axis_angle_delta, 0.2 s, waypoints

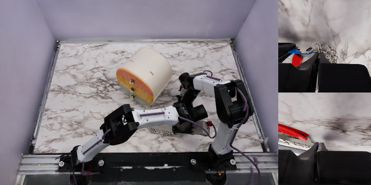R 214 -167 21, -25 27 -93, -17 -96 -23, 3. L 153 -153 30, 6 -27 -96, -98 15 -10, 4. Camera -164 38 965, 49 0 -87, -1 -100 0

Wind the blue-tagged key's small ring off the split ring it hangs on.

right position: 0.4 0.0 0.2; rotation: 0.11 -0.99 0.00 0.9; gripper: 0.0
left position: 0.0 0.0 0.5; rotation: -0.68 -0.70 -0.21 0.5; gripper: 0.1
